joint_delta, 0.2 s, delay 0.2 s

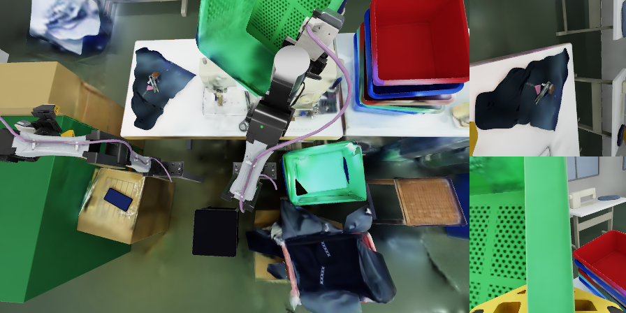R joints -23 63 106 -41 7 7, 244 -355 577, 87 -50 4, -49 -86 -13, 11. L joints 90 82 95 -89 53 -4, 132 481 326, 80 14 -58, 59 -12 80, 93. Camera -116 -205 952, 19 8 -98, 3 -100 -7

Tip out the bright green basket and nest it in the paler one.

R146518510383196614489
